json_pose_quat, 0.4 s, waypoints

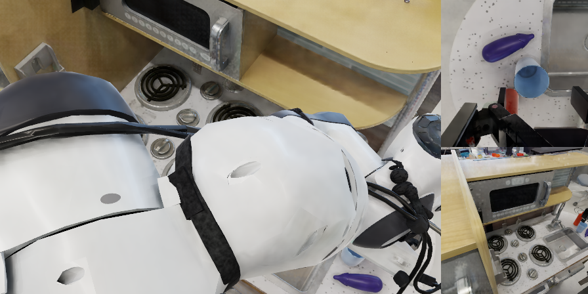R 603 -335 109, -2 1 -100, -4 100 2, 74. Camera 222 -305 911, 41 30 -86, 59 -81 0
{"arm": {"position": [0.603, -0.335, 0.109], "rotation": [0.008, 0.021, -1.000, -0.007], "gripper": 0.074}}

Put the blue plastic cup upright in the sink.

{"arm": {"position": [0.609, -0.338, 0.050], "rotation": [0.001, 0.019, -1.000, 0.001]}}
